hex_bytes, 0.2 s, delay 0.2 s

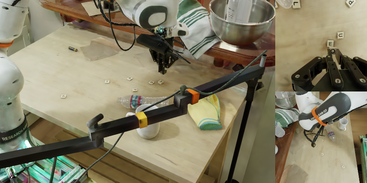R 101 748 1144, 0 100 1, -74 -1 67, 17. Camera 811, 0 60 80, 100 0 0

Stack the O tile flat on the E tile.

7FE804803800800800FFF
